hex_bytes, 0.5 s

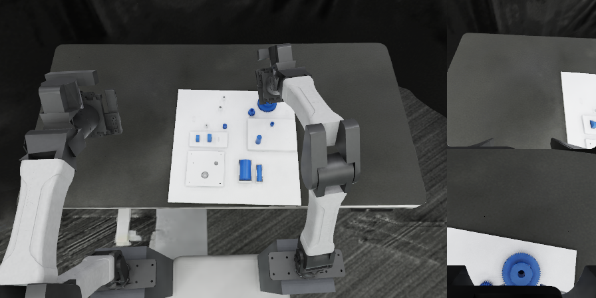R 152 854 532, -7 85 52, 99 -1 15, 46. L -290 684 364, -4 67 74, 100 -1 6, 74. Camera 909, 0 92 39, 100 -1 0

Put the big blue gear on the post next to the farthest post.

80E7F68E17FC7BC7F660E80080080080080080001C
